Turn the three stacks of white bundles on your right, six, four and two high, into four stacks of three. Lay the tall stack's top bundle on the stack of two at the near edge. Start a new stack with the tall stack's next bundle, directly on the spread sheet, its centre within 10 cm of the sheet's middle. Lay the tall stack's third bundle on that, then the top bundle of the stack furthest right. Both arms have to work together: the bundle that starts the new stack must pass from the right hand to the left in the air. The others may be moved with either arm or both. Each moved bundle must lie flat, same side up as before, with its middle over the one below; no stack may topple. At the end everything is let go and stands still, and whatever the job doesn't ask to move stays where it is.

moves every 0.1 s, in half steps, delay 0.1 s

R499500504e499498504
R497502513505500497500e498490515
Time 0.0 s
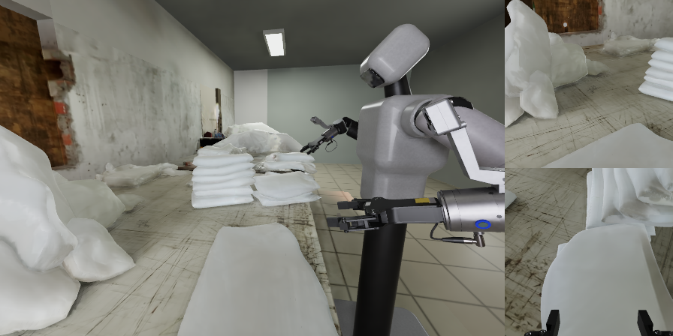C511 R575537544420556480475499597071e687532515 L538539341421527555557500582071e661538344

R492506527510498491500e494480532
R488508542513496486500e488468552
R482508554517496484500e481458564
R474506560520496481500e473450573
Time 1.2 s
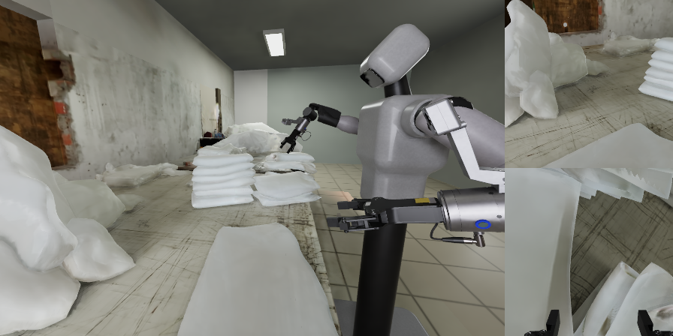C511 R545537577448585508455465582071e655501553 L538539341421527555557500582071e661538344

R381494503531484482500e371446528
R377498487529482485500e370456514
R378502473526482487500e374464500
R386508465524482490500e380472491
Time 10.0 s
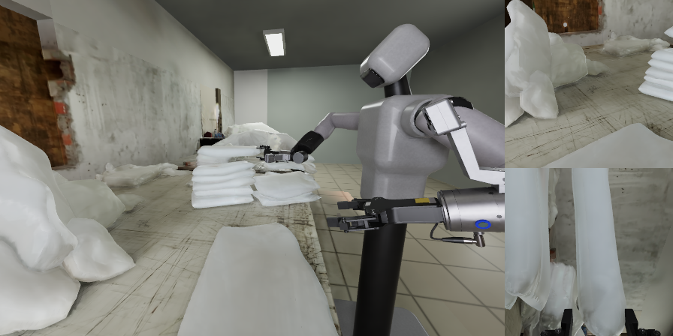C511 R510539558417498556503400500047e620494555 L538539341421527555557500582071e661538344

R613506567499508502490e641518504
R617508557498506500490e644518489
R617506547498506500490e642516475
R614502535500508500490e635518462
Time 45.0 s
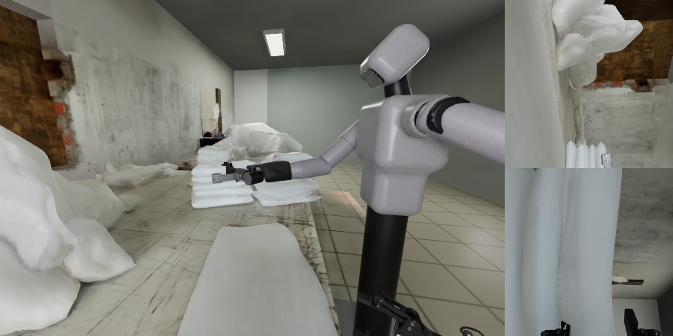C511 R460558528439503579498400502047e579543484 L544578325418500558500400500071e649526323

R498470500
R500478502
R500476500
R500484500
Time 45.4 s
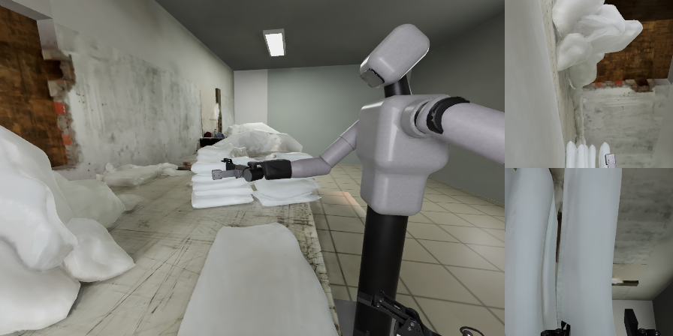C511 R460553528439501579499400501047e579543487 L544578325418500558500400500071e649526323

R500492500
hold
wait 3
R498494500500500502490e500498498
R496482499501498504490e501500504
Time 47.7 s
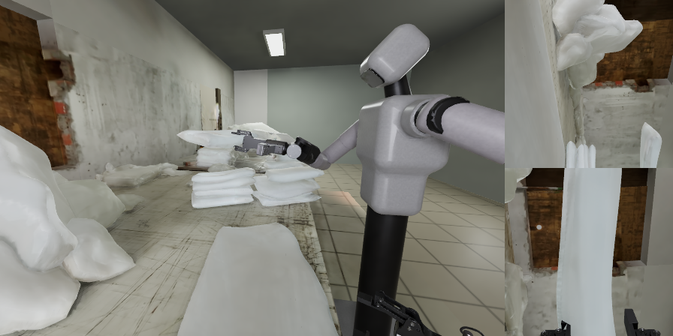C511 R483514469401486509514401498047e596544523 L544578325418500558500400500071e649526323

R578522423505472488490e524492531
R567522438506478490490e520492524
R551514456502482493490e515494519
R531510474501490496490e509496512
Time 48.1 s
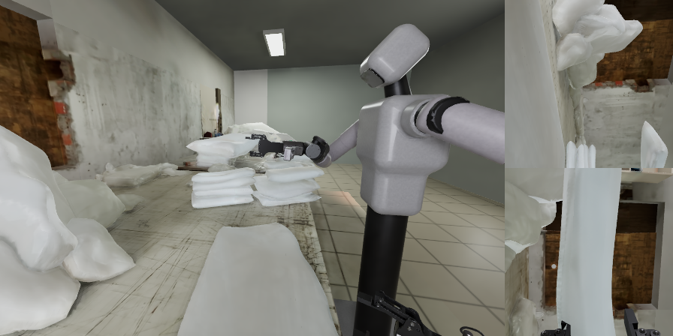C511 R496519456401493492507400497047e600543528 L544578325418500558500400500071e649526323

R512502491e503498503
hold
hold
hold
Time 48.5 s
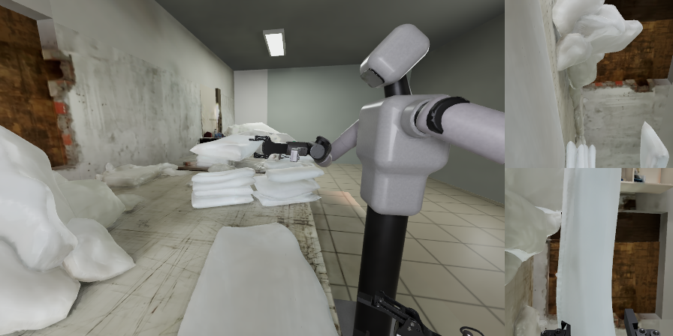C511 R498519454401494491507400496047e600543528 L544578325418500558500400500071e649526323

hold
R498504490502496500490e498500499
R490524461506488499490e493504489
R480554420512478497490e484510477
R480584379514468497490e474514463
R491604348514458497490e470514454
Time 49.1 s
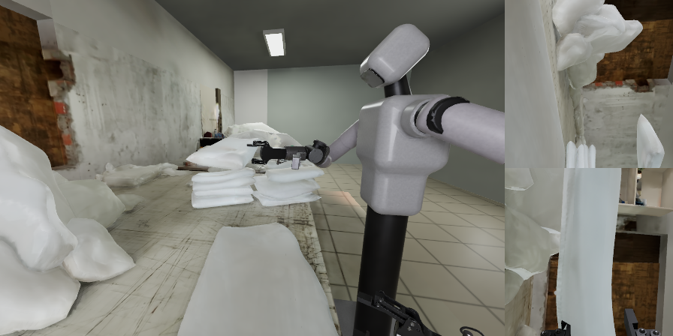C511 R495528439403495476507401491047e598544524 L544578325418500558500400500071e649526323

R507622323513448495490e466516447
R529632311511442493490e464514439
R551634314504440493490e465512434
R571628323500440492490e467510432
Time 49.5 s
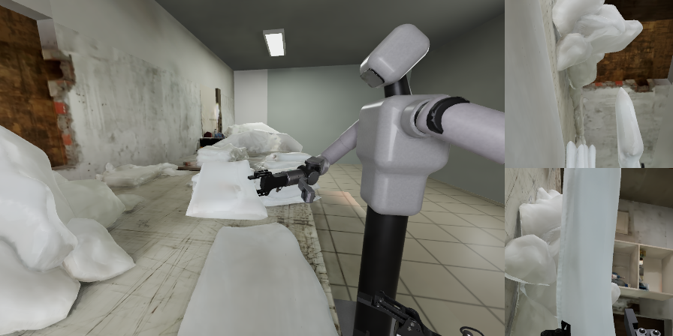C511 R501553402421501438508401488047e592547514 L544578325418500558500400500071e649526323

R583614345495444489490e469506432
R585596372493450487490e471502435
R578576400491456490490e477500442
R566556426491464490490e482500451
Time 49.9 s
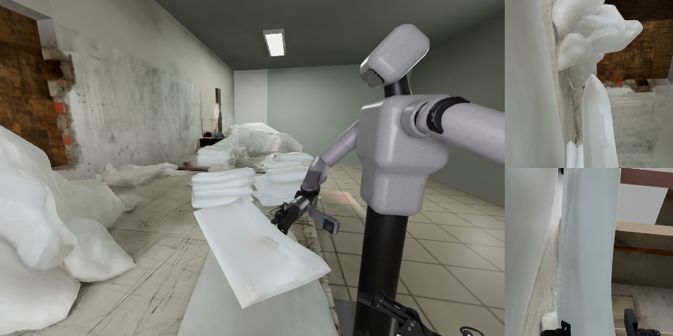C511 R516571377446502416504400495047e587548503 L544578325418500558500400500071e649526323

R548538451494476491490e486498462
R528520472495486495490e492498477
R512508489498494499490e498500490
hold
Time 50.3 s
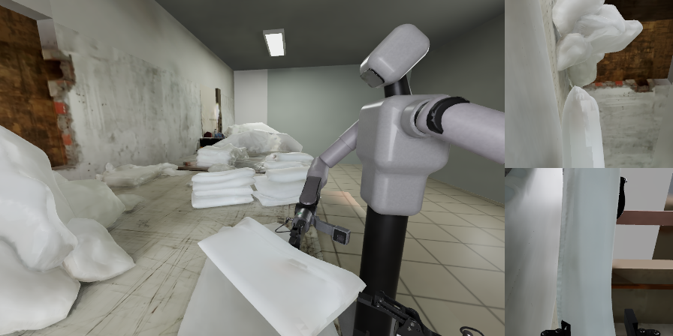C511 R525578368460500408500400500047e584548496 L544578325418500558500400500071e649526323

hold
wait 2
L493500506
L488502511500502500500
L483500516500504502500
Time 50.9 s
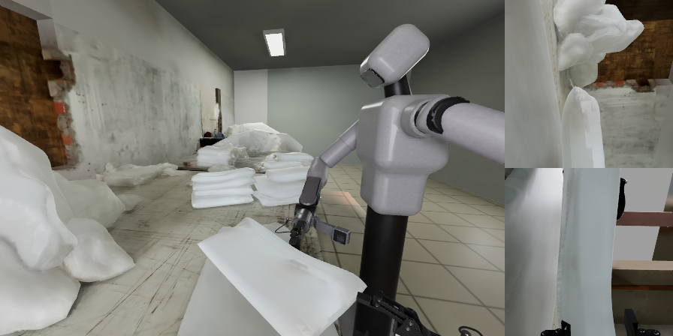C511 R525578368460500408500400500047e584548496 L544578325419500558500400500071e649527323

L484502518
L483502516
L483500516502502501500
L481500515
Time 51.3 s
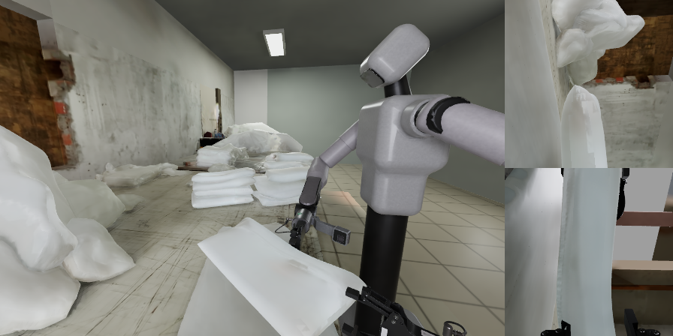C511 R525578368460500408500400500047e584548496 L541579328420500559501400500071e648528323

L481500513
L481498515
L481498515
L481498515500500500493
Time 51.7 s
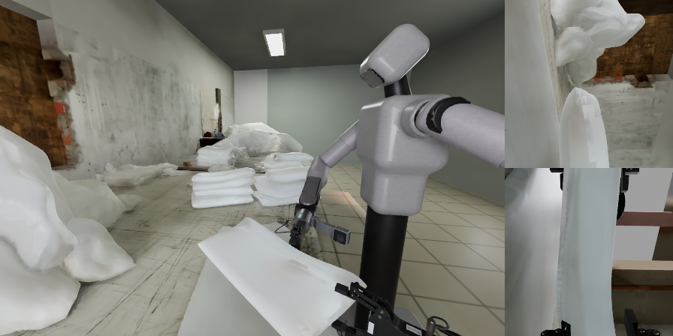C511 R525578368460500408500400500047e584548496 L537579331420499560501400500071e646530324

L481498515500500500493
L488498509500500500463
L497498503500500502467
L500500500500500502479
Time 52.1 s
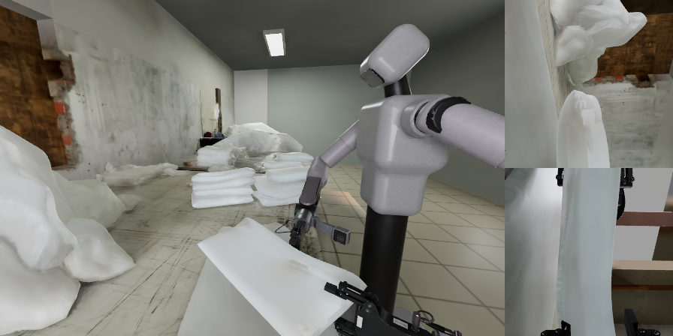C511 R525578368460500408500400500046e584548496 L534578333420499560501400500045e645531324

L500502500500500500487
L500502502500500500487
L500500502500500500487
R500498500500500500526
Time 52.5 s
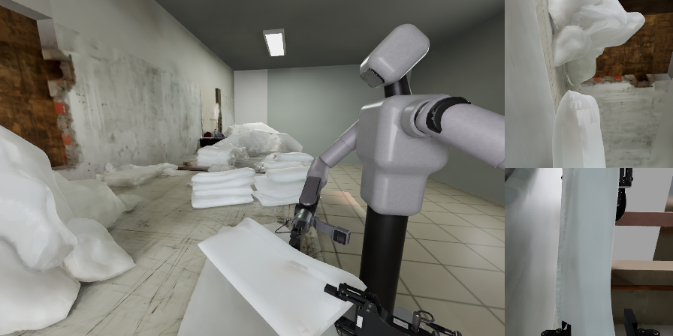C511 R525578368460500408500400500046e584548496 L534578333420499560501400500045e645531324

R500498502500500500526
R500500502500500500519
R499504504
R500504508 Le498490492
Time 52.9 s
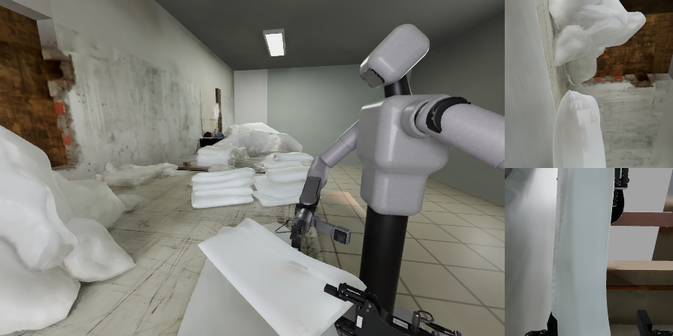C511 R525578368461500408500400501069e585548496 L534579333420499560501400500046e645531324

R503502512 Le498490492
R506502517
R509502520
R510504524 L498508499500500498490
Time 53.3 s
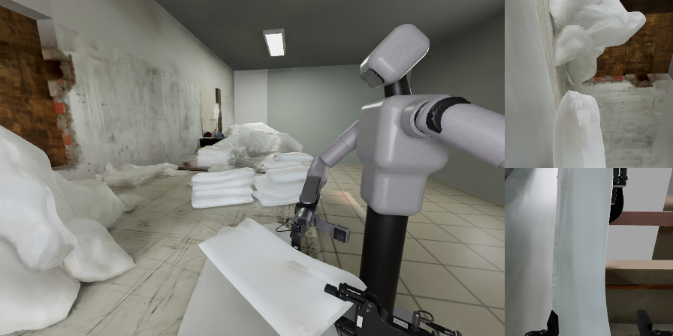C511 R526577371460500408500400501069e585547499 L534579333420499560501400500046e645530323

R512504524 L498518499497500497490
R514506523 L498526499
R514504523 L498526499497498497490
R504500524502502500500 L499530496494498493490
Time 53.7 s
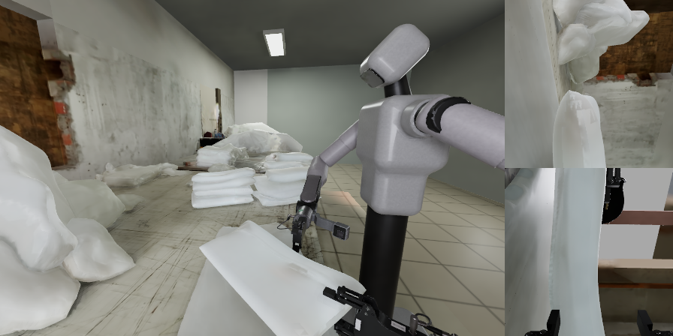C511 R528578376460500408499400500070e586547504 L534582334420500561500400500046e644531323

R494498524503502497500 L501534496494498493490
R490502525503502497500 L500526500497500497490
R490500525503504497500 L498524500497500497490
R492500525505504497500 L498524499497500497490
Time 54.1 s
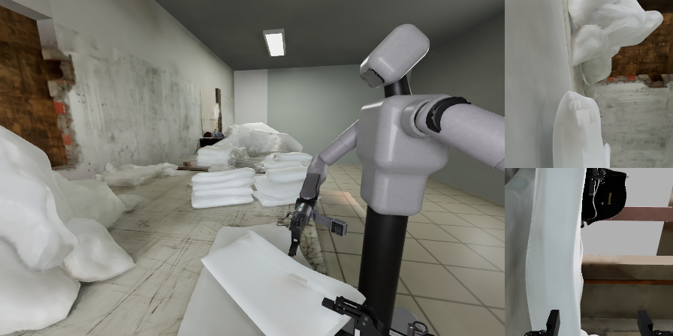C511 R527578380459502409498400499070e587546507 L534587334420505560496400503046e643532323

R489498523503502497500 L498524499497500497490
R488498526503502497500 L494512501491500488514
R490498525505504497500 L490502502484500479500
R492496525505504497500 L495494505482500478514
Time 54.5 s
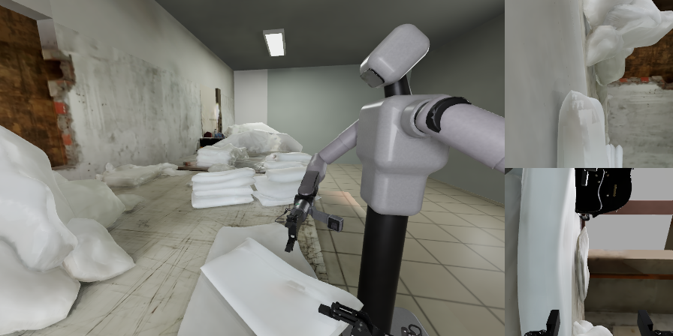C511 R525578385457506410495400496070e588545511 L533591334421514559488401508053e643531323

R492496525 L496492507483500480507
R492498527503502497500 L497498505482502476507
R492498527505504495500 L499502502479502474505
R494496524505504497500 L499502504479502474506
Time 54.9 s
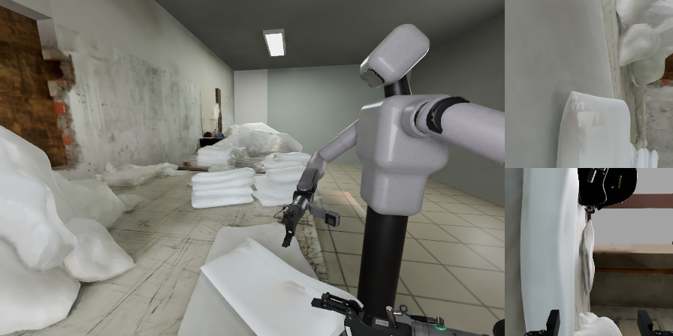C511 R523577390455510411492401493070e588543516 L532591334426538555469408523066e647524321

R494494524503502497500 L501502504481500474500
R494496526503502497500 L508500498488502484500
R494496526503502497500 L515498492495502495500
R494496526505502497500 L521504484
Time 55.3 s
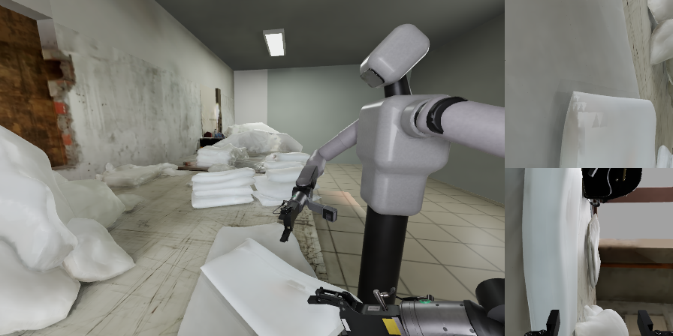C511 R522576395453512412490401491070e589541520 L533591334431551552459414531069e648519319

R494494526505502497500 L523504484
R496492526503502497500 L522504482
R496494526503504497500 L522504480
R496494526505504497500 L522502480
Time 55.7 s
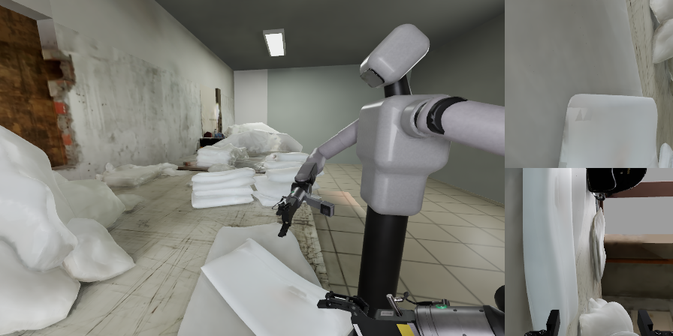C511 R521575399452515414488401489070e590539523 L537591332431551552459414531069e650518320

R498492525505502497500 L522500482
R499492527503502497500 L520498483
R499494527503502497500 L520496483
R500494525505502497500 L520496483
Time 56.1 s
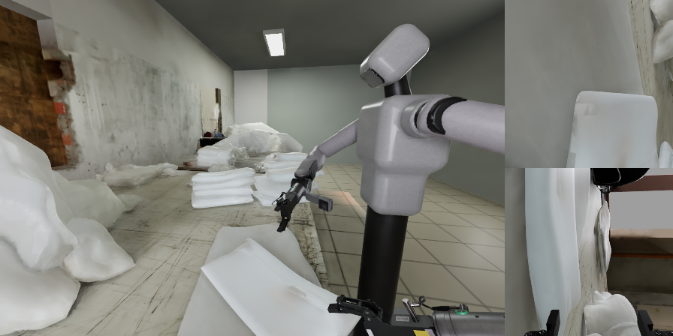C511 R521574404451519415485402487070e592537527 L541590329431551552459414531069e652517320

R500492525 L522496482
R498490525503502497500 L522496482
R500492527505502497500 L520494483
R502490524505502497500 L520494483
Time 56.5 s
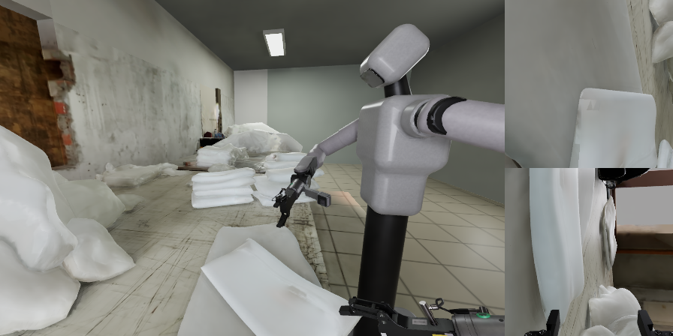C511 R521572409450522416483403484070e593534531 L544588326431551552459414531069e654515321

R500490527505502497500 L520496483
R502490526 L520496483
R502490526504502499500 L520494483
R504492524505502497500 L520494483
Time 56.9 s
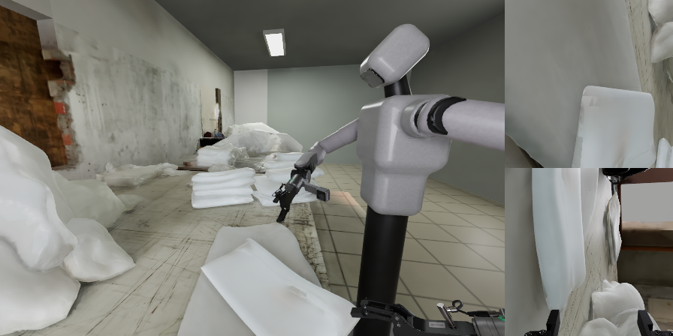C511 R521570414450526418481404482070e595531535 L548586323431551552459414531069e656513322

R504490524505502497500 L519492485
R502492516 L512496489
R503494514504502499500 L508496492
R504494516 L510492491
